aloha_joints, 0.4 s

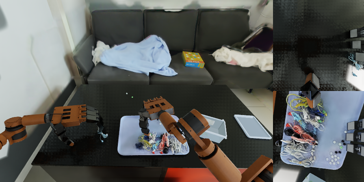R joints 138 -90 -130 -90 -7 70 27, 533 -83 65, -45 -5 -89, -67 69 29, 103, tips -131 -35 145, -211 -152 118, -187 -183 116, -161 -209 104. L joints -126 -46 -46 59 -144 -67 -74, 515 327 16, -17 21 -96, 87 -42 -25, 115, tips -131 42 141, -208 167 92, -184 200 96, -153 224 94. Torso joints 214. Base. Camera 86 0 668, 79 -1 -61, -1 -100 0
[-2.194, -0.805, -0.800, 1.023, -2.522, -1.176, -1.287, 0.95, -0.131, 0.042, 0.141, -0.208, 0.167, 0.092, -0.184, 0.200, 0.096, -0.153, 0.224, 0.094, 2.401, -1.564, -2.267, -1.577, -0.116, 1.214, 0.467, 0.90, -0.131, -0.035, 0.145, -0.211, -0.152, 0.118, -0.187, -0.183, 0.116, -0.161, -0.209, 0.104, 0.214, 0.000, 0.000, 0.000]

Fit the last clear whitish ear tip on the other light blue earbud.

[-2.199, -0.802, -0.792, 1.026, -2.511, -1.166, -1.302, 0.94, -0.131, 0.043, 0.141, -0.208, 0.167, 0.092, -0.184, 0.200, 0.097, -0.153, 0.224, 0.095, 2.417, -1.570, -2.254, -1.594, -0.105, 1.241, 0.451, 0.90, -0.131, -0.034, 0.145, -0.211, -0.152, 0.118, -0.187, -0.183, 0.116, -0.161, -0.210, 0.104, 0.214, 0.000, 0.000, 0.000]
